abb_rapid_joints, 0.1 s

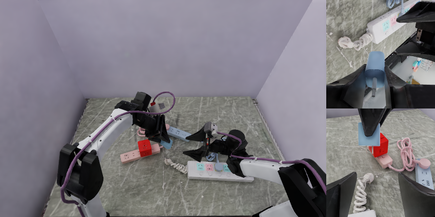R joints 21 89 31 55 -55 -2, 294 -44 164, 25 97 -2, 97 -25 0, 70. L joints -22 104 91 -55 39 -20, 307 51 185, 4 -70 -71, -20 -70 68, 27. Camera -74 60 823, 66 0 -75, 0 -100 0
T_ROB_R: MoveAbsJ [20.9,89.2,31.1,55.4,-54.6,-2.1], vmax, fine, tool0;
T_ROB_R: g_MoveTo 69.7;
T_ROB_L: MoveAbsJ [-22.2,103.6,91.1,-54.9,39.4,-20.1], vmax, fine, tool0;
T_ROB_L: g_MoveTo 27.4;

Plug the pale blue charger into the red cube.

T_ROB_R: MoveAbsJ [14.1,85.3,27.2,53.5,-62.8,-3.2], vmax, fine, tool0;
T_ROB_R: g_MoveTo 69.8;
T_ROB_L: MoveAbsJ [-21.3,105.8,97.2,-64.4,36.6,-7.5], vmax, fine, tool0;
T_ROB_L: g_MoveTo 0.0;
